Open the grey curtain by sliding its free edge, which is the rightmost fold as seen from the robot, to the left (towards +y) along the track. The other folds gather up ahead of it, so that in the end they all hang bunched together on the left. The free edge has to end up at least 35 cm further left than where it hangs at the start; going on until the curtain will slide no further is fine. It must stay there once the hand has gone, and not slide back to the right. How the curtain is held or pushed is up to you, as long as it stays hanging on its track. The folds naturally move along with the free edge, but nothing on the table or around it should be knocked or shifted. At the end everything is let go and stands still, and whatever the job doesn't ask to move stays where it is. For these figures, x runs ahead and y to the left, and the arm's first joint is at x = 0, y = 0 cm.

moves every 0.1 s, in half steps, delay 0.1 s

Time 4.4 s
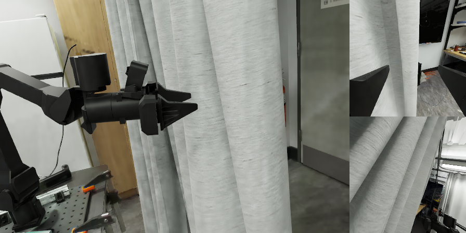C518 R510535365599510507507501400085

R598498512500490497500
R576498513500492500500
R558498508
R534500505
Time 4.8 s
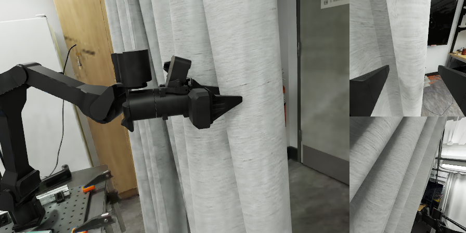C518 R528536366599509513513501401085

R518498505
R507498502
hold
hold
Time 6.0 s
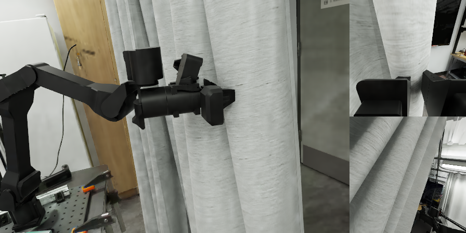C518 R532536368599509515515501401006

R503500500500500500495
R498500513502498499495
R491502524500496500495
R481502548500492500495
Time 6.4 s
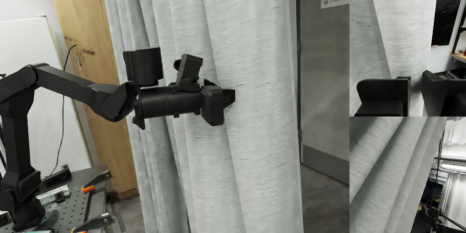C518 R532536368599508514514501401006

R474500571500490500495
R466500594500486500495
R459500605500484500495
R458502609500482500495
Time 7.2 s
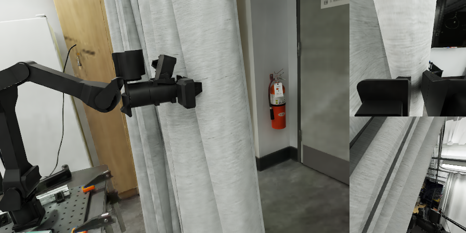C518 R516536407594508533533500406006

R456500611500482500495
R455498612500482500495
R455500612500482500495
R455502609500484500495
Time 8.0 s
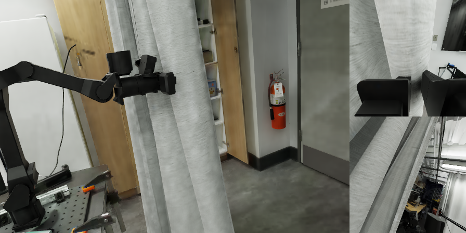C518 R499535451584508554554500416006

R458502604500484500495
R465500587500486500495
R471502573500488500495
R481500546500494500495
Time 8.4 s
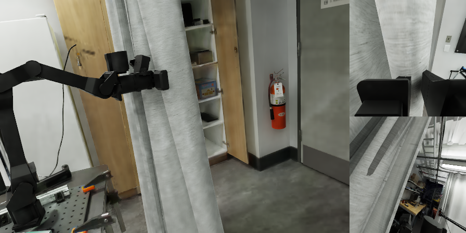C518 R492535467579508561561499421006

R490500525
R495502512
R498502504
hold
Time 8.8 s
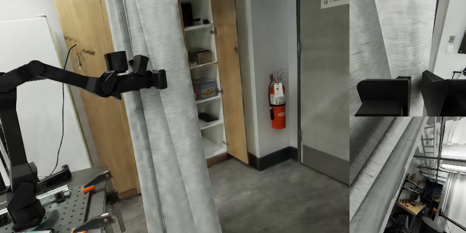C518 R491535471578508562562499421006

hold
R498502504
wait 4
R502500493500498500540
R504500489500500500540
R506502473498502501540
R507500459500506500540
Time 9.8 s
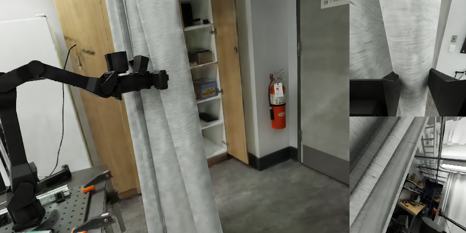C518 R491536470578508562563500422052

R499498445500508500535
R490500437500508500525
R474500435500508500500
R468500433499508498500
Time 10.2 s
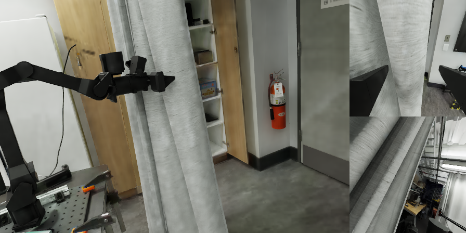C518 R490536460580508559559500419088

R460498434499508498500
R456498435500508500500
R454498442500508500500
R455500446500508500500
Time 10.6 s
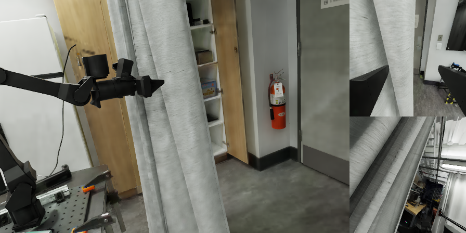C518 R480535446583508555555500416086

R468498464500508500500
R482502479
R494500490
R499498493
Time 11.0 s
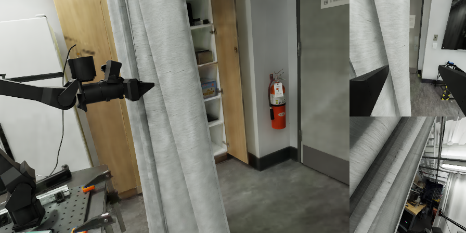C518 R475535441585508552552500415086

hold
hold
hold
hold
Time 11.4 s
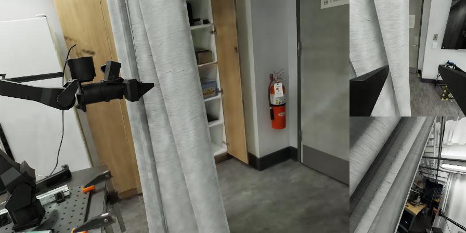C518 R475535441585508552552500415086

hold
hold
hold
hold
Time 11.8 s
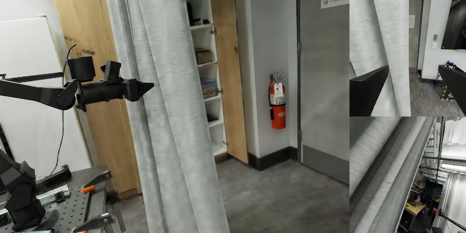C518 R475535440585508552552500414086

hold
hold
hold
hold
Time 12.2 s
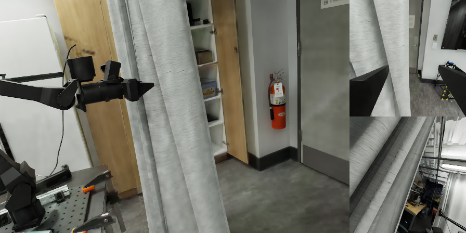C518 R475535440585508552552500414086

hold
hold
hold
hold
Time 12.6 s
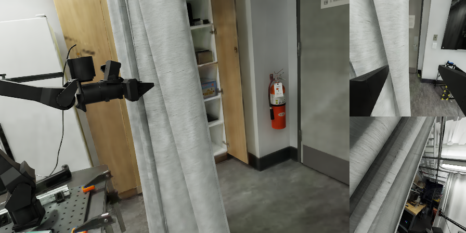C518 R475535440585508552552500414086

done
